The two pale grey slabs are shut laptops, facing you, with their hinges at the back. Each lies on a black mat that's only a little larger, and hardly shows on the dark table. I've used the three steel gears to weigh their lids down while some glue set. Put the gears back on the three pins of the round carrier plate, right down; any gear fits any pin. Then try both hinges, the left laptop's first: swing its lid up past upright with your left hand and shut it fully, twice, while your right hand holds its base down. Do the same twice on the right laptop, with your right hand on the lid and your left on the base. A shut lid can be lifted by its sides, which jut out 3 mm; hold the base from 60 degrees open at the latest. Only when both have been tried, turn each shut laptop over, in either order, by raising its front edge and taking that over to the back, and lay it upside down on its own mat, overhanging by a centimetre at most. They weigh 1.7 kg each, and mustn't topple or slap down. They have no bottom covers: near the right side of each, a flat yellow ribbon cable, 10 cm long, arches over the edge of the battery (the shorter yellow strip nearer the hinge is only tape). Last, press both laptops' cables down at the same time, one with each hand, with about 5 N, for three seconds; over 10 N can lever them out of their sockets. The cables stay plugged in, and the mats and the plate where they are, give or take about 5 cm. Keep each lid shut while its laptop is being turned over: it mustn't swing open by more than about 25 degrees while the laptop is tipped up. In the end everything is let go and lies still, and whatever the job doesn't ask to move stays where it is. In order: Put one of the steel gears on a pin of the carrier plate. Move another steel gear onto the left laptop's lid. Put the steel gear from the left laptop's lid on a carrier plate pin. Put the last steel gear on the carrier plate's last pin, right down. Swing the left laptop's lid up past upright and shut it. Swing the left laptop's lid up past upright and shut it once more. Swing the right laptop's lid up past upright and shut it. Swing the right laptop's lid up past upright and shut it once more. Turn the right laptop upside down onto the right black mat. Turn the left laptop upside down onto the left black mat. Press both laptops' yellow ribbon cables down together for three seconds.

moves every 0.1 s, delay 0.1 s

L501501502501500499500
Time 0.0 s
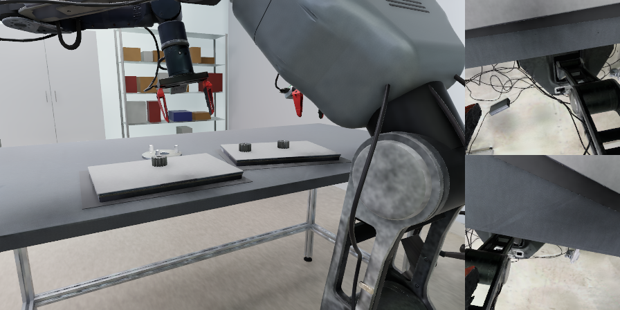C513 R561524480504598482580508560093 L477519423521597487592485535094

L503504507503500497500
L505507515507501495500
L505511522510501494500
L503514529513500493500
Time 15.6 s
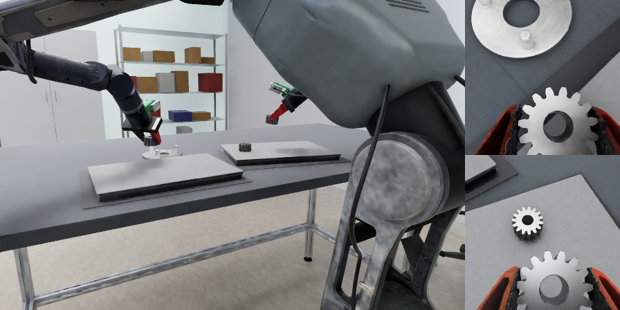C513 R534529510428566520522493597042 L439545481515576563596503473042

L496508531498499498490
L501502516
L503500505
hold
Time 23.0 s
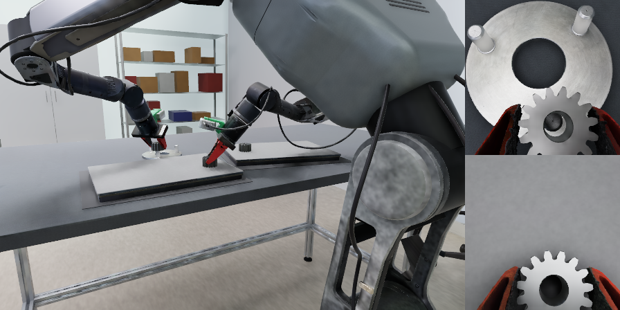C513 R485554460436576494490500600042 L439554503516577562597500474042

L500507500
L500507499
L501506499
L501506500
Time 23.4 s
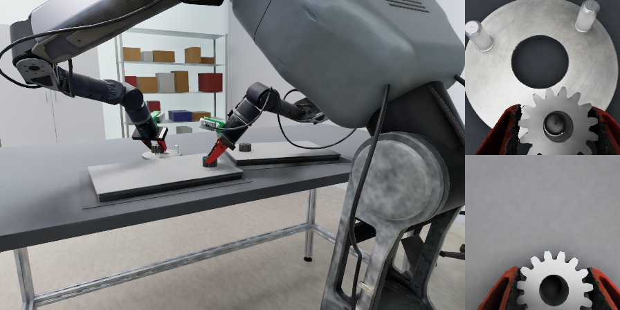C513 R485554460436576494490500600042 L439556503516577562597500474042

L500505500
L501504500
L500504500
L500504500
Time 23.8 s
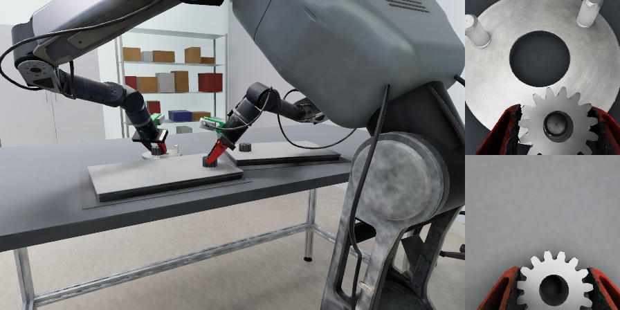C513 R485554460436576494490500600042 L439558503516577562597500474042

L500503500
L500502500
L501502500
L500503500
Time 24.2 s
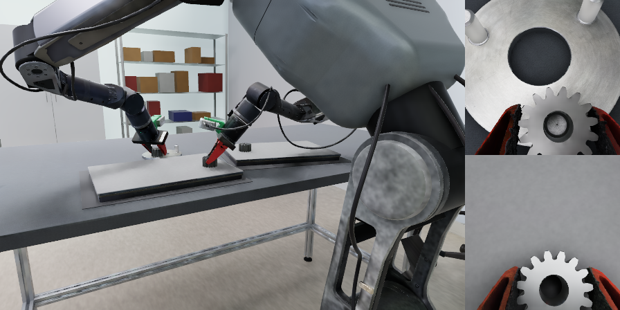C513 R485554460436576494490500600042 L439559503516577561597500474042

L500503500
L500503500
L501502500
L501503500
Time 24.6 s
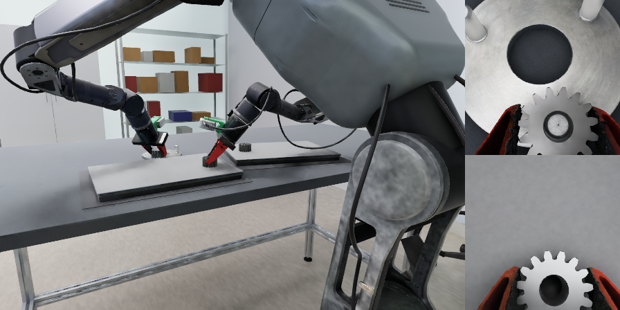C513 R485554460436576494490500600042 L439560503516577561597500474042

L500503500
L500503500
L500503499
L500503499
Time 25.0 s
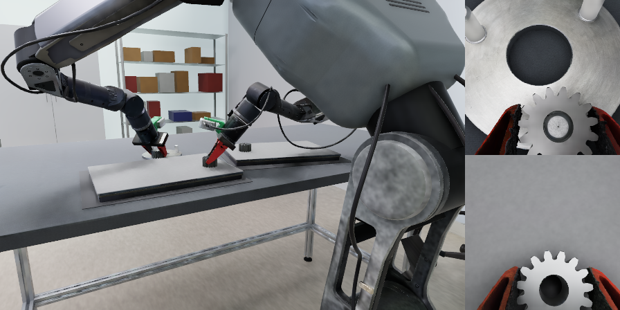C513 R485554460436576494490500600042 L439560503517577562597500474042

L500503499
L500502499
hold
R500501500500500499520 L500501500500500500519
R500501500500500499519 L500501500500500500519
R501500500500500500514 L500501499499500500514
L499501498
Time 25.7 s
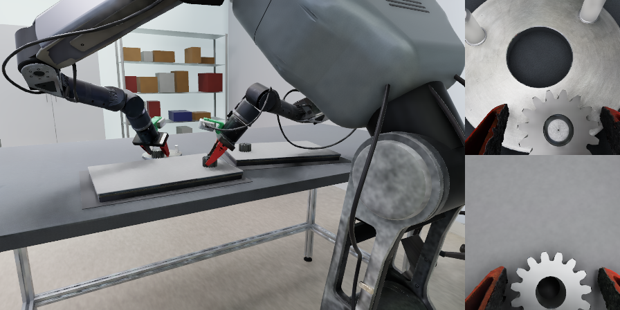C513 R484554460436577494491500600059 L439560504516577562596501474059

hold
hold
hold
R500489500501498502500 L500486499502501500500
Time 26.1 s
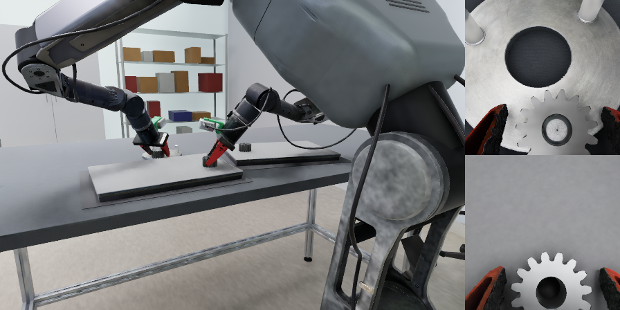C513 R484554460436577494491500600060 L439560504517577562596500474059

R500479500502497504500 L501471498505503500500
R505472499502496508500 L506462493506506501500
R510472500502497510500 L509461488506507502500
R515474499501498510500 L514461485506507502500
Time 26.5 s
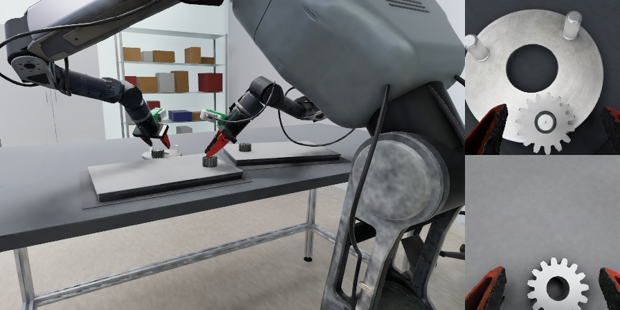C513 R485546458431572492486498599060 L441551502520574565595502469059

R517475498501499510500 L513462484506507503500
R518475496500499510460 L512461484506506504500
R519476495500499509460 L512461484506506504500
R513486498500499505460 L507475490504504502500
